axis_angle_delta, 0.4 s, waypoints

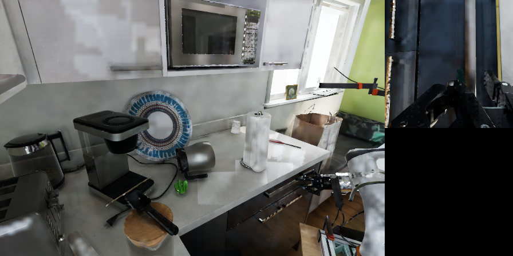R 164 -472 -68, 93 -6 -36, 34 -22 92, 31. Camera 324 535 568, 40 -84 -36, -90 -43 0

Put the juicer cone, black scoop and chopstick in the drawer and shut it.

position: 2.1 -0.6 -1.2; rotation: -0.03 0.22 -0.97 1.6; gripper: 3.2
